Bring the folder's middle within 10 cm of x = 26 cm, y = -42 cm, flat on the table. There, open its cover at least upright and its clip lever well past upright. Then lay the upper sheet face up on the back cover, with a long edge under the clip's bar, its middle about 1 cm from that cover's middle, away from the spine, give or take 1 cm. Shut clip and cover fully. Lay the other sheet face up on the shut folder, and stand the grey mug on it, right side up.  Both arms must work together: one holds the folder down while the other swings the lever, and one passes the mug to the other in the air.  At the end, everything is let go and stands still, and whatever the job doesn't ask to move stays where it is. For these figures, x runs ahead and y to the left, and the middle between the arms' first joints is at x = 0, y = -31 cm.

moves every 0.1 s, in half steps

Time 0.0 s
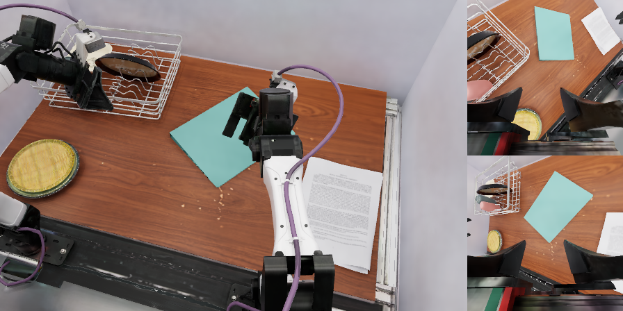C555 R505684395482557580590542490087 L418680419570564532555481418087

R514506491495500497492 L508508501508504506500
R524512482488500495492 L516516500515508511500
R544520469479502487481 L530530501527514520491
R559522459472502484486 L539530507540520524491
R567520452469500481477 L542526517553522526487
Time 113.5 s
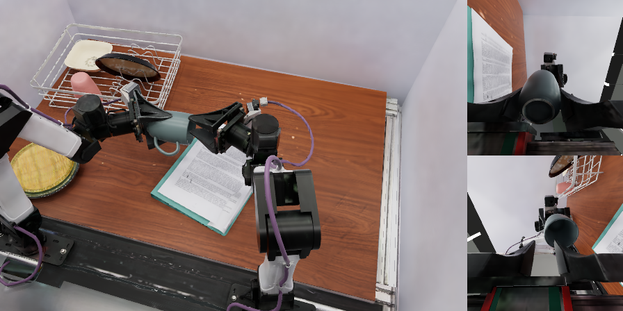C555 R471684401422501562499600497043 L458694408596500527500400501074

R480498527
R483500527
R479502525
R475500523
R482500522
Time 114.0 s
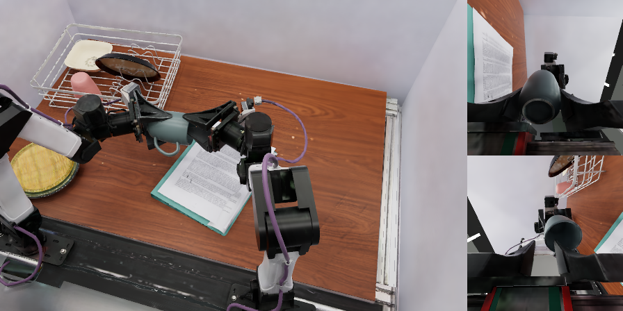C555 R468685403422502563499600496043 L458695408596501527500400501074

R482498522
R483496524
R484498521
R488498520
R492498519
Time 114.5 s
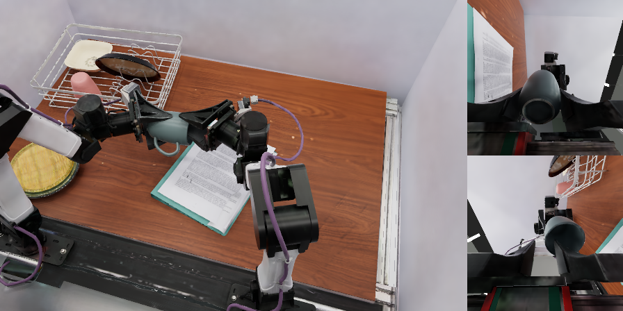C555 R466685403422502563500600496043 L458695408596501527500400502074

R494498518
R494498518
R494498518503502500460
R496498514503502500460
R496498508503502500470
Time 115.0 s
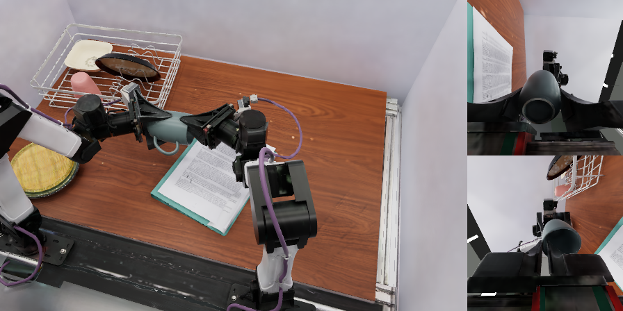C555 R466686406423503564501600497009 L458694408596501527500400503074

R496488501503500503492
R497488500503500503492
R497488500503500503492
R497488500
R497488500
R497488500
R497488500
R497488500
R497490500
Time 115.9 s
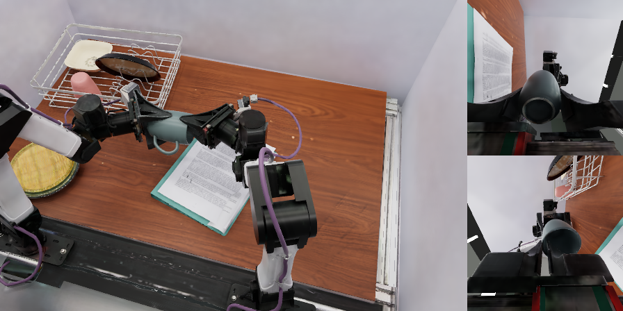C555 R466686406424503564501600497009 L458694409596501528500400503074

R499490498
R499490498
R499492498
R499492498
R499492498
R499492498 L500504497
R499494498 L500504497500500503514
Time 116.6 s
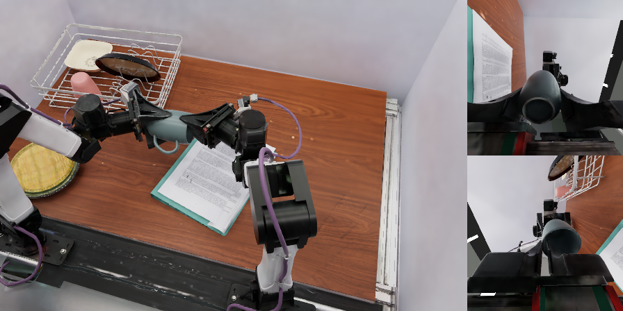C555 R466685406424502565501600497009 L458694409596500528499400502074

R499494498 L500504497500502503514
R499494498 L500504497500502503513
R504502499502500496494 L498504501493500501500
R510506502505502493494 L497504503489500499500
R510506502505502493494 L497504503489500499500
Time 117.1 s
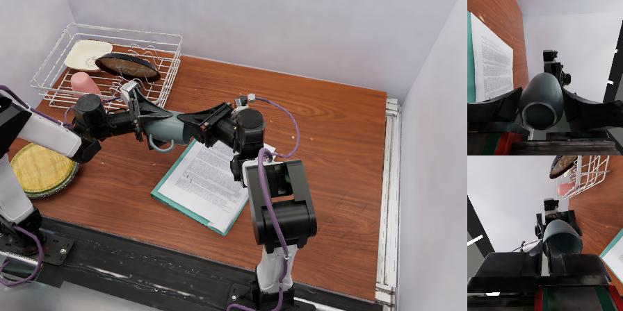C555 R465684406423501564498600496007 L459694408596500527501400497087

R508506501505502493494 L497504503489500499500
R507506499503500495494 L494504502490500500500
R506506501 L490504500492500499500
R506504501 L468506503493500501500
R504504499 L445506506
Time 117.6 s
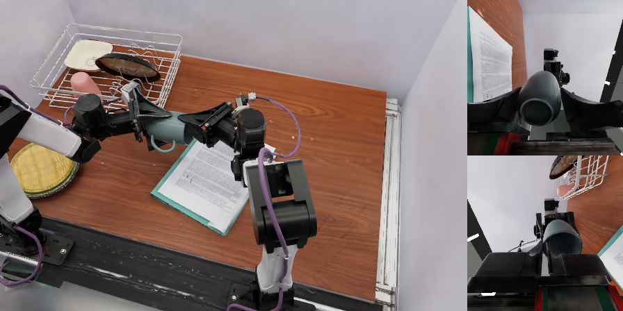C555 R465684406423501564500600498007 L458694408597500526500400500087

L425506510
L417512503
R506502498496500493494 L412508497
R512504495496500485494 L408500493
R512502495497500484494 L429498489
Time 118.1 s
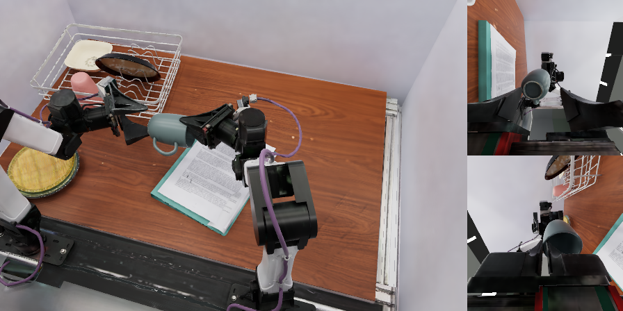C555 R466687406423506564504600495007 L442692412596499529499400499087

R516494494499498477494 L429496486496506501500
R518494493500496472494 L428498485494506502500
R519500492496496467494 L420502485490506503500
R524506488494494464494 L411498493490502503500
R523514484491494461494 L413496489487506503500
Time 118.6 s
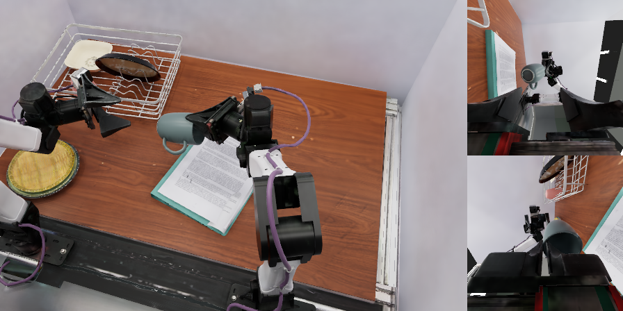C555 R471685406425519564520598495007 L427686413596497529499400495087

R522520482489494462494 L419500487486506501500
R522524479487494456494 L445508486486506501500
R525526480486494452494 L473512486487508500500
R526526481487494446494 L494514487487508500500
R526528481487496443494 L498514491487504500500
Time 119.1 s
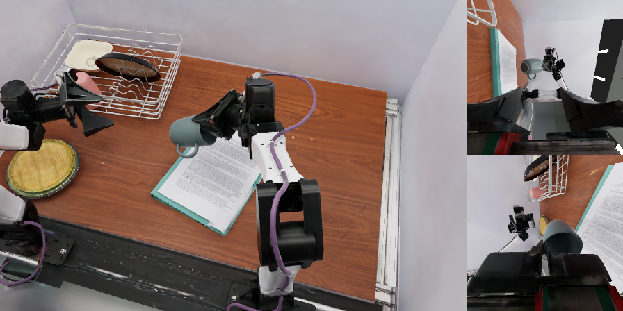C555 R475686406431540561545589492007 L418684412596498527499400497087

R521534478483496442494 L499514496489500499500
R515542477482496440494 L499512498490500500500
R508548475479494440494 L499512498492500499500
R504556476479492440494 L499512498493500501500
R506566479475494438494 L499510498
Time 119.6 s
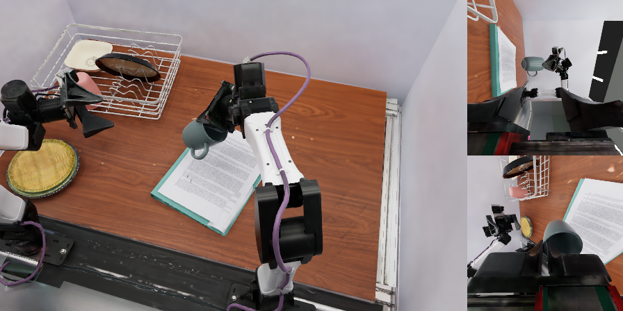C555 R477686405447562558571570491007 L418685412597499526499400500087

R509568480475496438494 L500510500
R510562481476496437494 L500508500
R510560481479496437494 L500506500
R512558480481498436494 L498504501
R513560481479498434494
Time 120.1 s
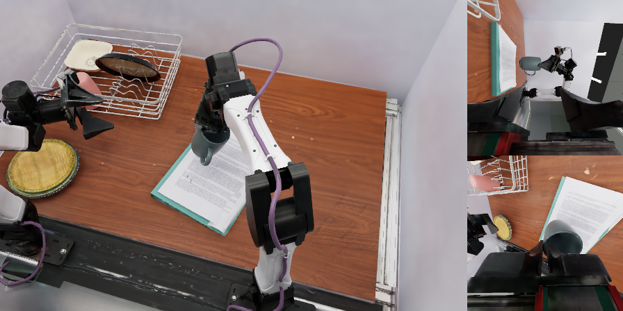C555 R476692404469580552590543489007 L418686411597499526499400502087

R515560480481498436494
R519560482479498437494
R523562481483500444494
R525562480483500452494
R525564480487500462494
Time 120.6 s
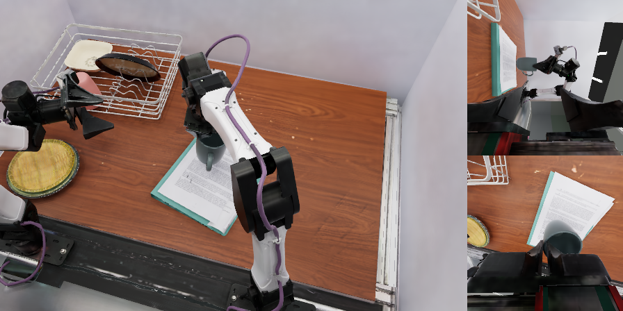C555 R475698404489588547598518489007 L418686411596499526499400501087

R523564481489500470494
R520554483491500476494
R519562482491500479494
R518564480489500480494
R515560480490498482494
